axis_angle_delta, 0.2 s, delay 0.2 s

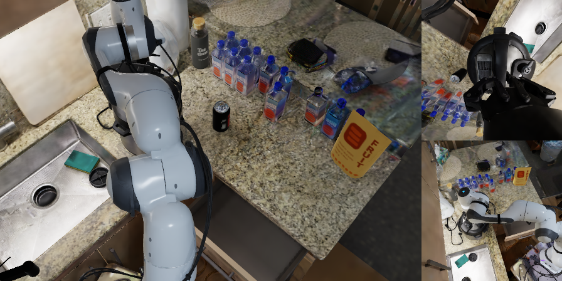R 605 337 436, -2 -2 -100, -13 99 -2, 30. Camera -153 -152 1422, 53 18 -83, 31 -95 -1

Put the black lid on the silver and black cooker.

position: 1.3 0.4 -1.7; rotation: 0.78 -0.63 0.00 1.9; gripper: 0.0
